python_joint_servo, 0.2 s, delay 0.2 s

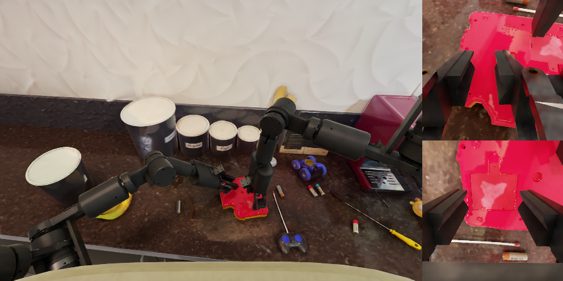R joints -14 87 10 -60 73 91 -44, 498 -149 67, 0 0 -100, 99 16 0, 53. L joints -121 -99 146 -72 -36 50 20, 573 -83 57, 24 -72 -65, -95 -31 0, 22. Torso joints 209. Base. Camera 115 1 710, 73 0 -68, 0 -100 0
right.servo_j([-0.252, 1.519, 0.173, -1.046, 1.271, 1.580, -0.761])
right.gripper.move(0.053)
left.servo_j([-2.107, -1.728, 2.543, -1.261, -0.626, 0.872, 0.356])
left.gripper.move(0.022)
torso.move(0.209)
base.move(0.000, 0.000, 0.000)

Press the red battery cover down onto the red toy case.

right.servo_j([-0.242, 1.518, 0.177, -1.051, 1.277, 1.589, -0.759])
right.gripper.move(0.052)
left.servo_j([-2.103, -1.712, 2.543, -1.292, -0.625, 0.886, 0.347])
left.gripper.move(0.021)
